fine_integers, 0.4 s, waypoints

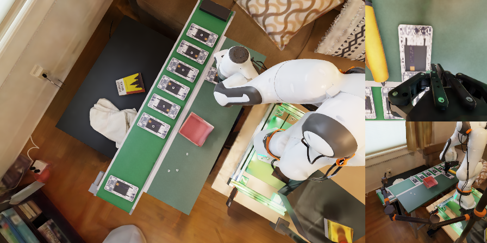R 367 -136 356, -1 1 -100, -12 99 1, 9. Camera 374 217 1407, 5 -8 -100, -85 -52 0
36696,-13648,35646,1883,-31289,-219,910

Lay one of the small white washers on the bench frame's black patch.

37808,-18143,32320,2061,-31372,-11,0
